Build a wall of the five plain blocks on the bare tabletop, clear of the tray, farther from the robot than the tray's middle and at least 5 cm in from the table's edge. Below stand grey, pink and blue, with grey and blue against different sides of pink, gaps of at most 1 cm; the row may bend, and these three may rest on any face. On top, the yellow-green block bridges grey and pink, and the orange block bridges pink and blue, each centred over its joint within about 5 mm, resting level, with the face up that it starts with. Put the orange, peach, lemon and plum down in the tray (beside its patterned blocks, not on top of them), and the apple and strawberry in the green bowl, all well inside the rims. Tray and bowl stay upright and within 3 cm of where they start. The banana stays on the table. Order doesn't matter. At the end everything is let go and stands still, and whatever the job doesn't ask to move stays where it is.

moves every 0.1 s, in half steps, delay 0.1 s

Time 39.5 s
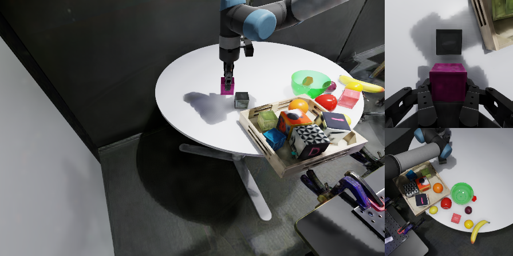C546 R528614415500600499489499401046

hold
R505538503
R511608501
R515646500
R514630498
R512594498
R510554497
R506528498
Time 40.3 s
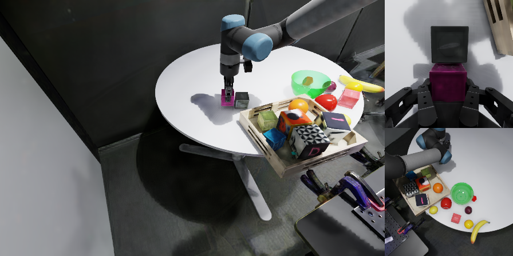C546 R529631415500600500489500401046

R506514498
R504508501
R504506501
hold
hold
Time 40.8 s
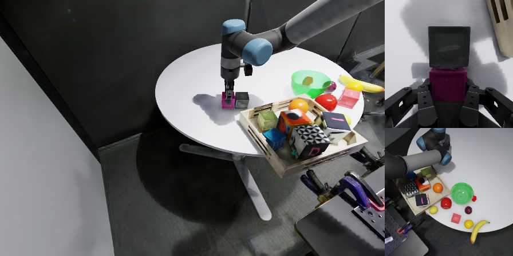C546 R530632415500600500489500401046

hold
hold
R498494501500500500528
R498492501500500500528
R497492499500500500528
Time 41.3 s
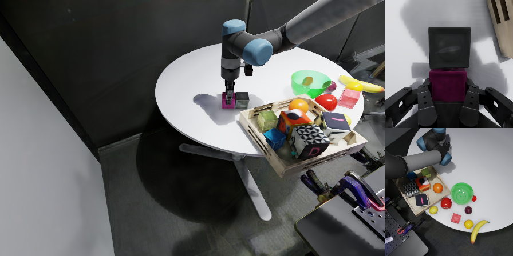C546 R530632415500600499489499401046

R498492501500500500528
R498492501503500501528
R498492501503500501515
R498490501
R496490501
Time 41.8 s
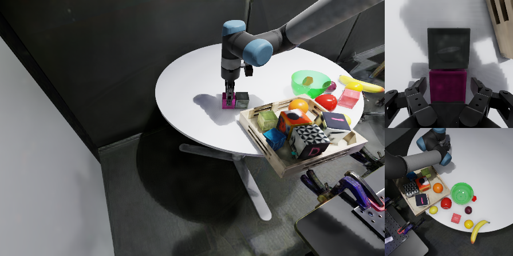C546 R530632415500600500489500401074

R496490501
R498494501
R498496501
hold
hold
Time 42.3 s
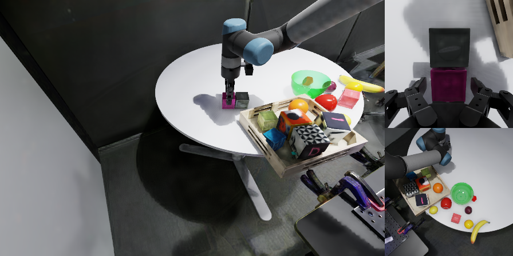C546 R530631415500600500489500401074

R499486498
R499458498
R499444498
R499450498
R498464501
R498478501
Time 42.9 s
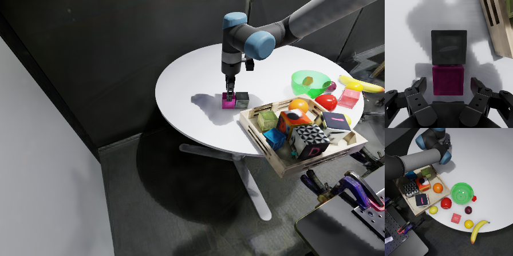C546 R530625415500600500489500401074

R498488501
R498494501
hold
hold
R503498495500498500500
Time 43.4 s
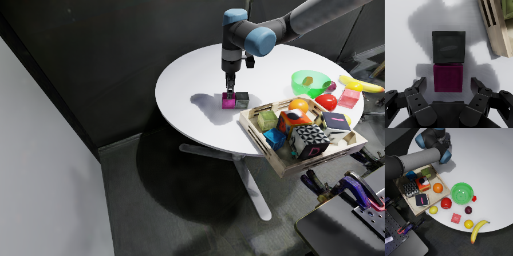C546 R530624415500600500489500401074

R513496473500492500500
R528494443500482500500
R548492404500472500500
R567490366500460500500
R586490331500452500500
R600492302500444500500
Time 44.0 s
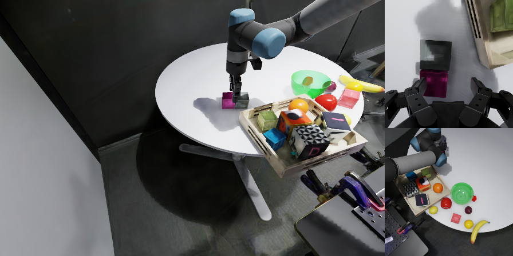C546 R536622403500600500502500400074

R610496282499442498500
R614500272499440498500
R614504274500444500500
R606508289500448500500
R592510318500456500500
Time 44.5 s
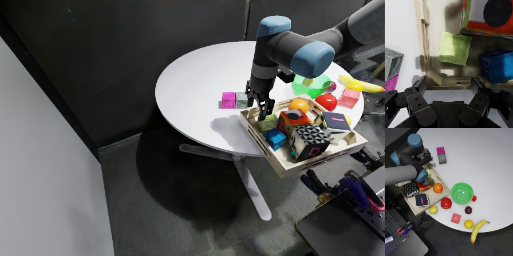C546 R551621370500600500532500405074

R571510363500468500500
R547510410500478500500
R530508447498488501500
R516506472498494501500
R510504486
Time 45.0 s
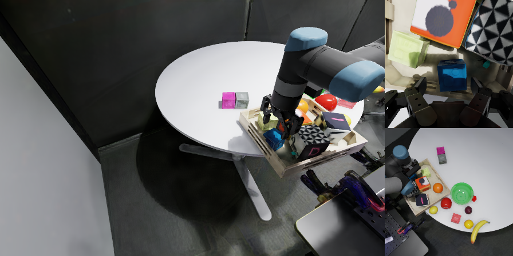C546 R559622354500600500545500411074

R506504494
R505504496
R506504498
R504504499
hold
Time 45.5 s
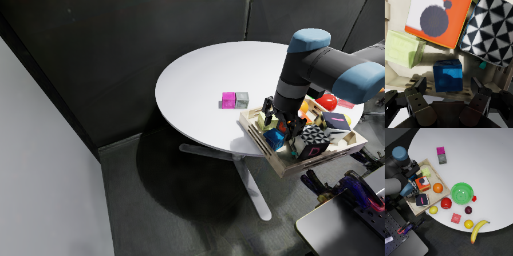C546 R560622353500600500545500411074

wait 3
R496518501499496498500
R494552502499490498500
R494570500500486500500
R494562500502486499500
R495544497500490500500
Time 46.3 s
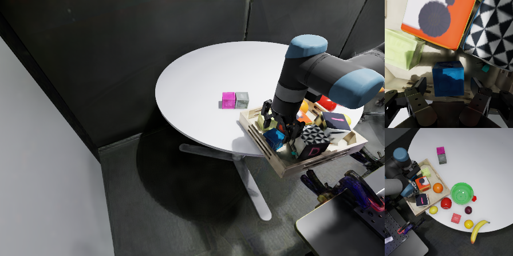C546 R560628353500600500548500412074

R497526497500494500500
R499514496
R499508496
R499504496
R499502496
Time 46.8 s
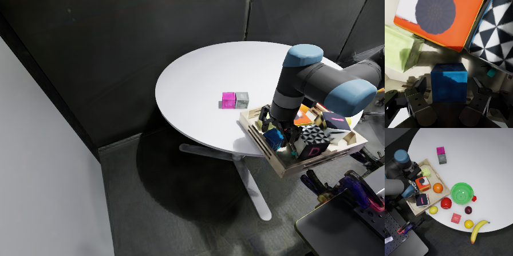C546 R560631353500600500550500414074

hold
hold
hold
R500498500500500500460
R500496500500500500460
R501496502500500500460
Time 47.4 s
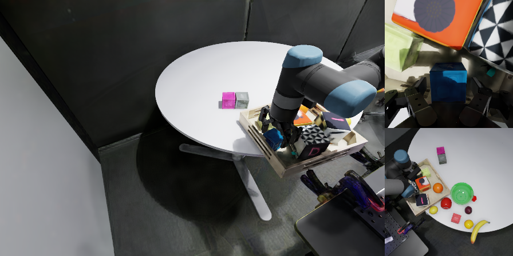C546 R560631353500600500551500414074

hold
R501496502500500500460
R499496503502500499460
R499498503502500499460
R499498503502500499460
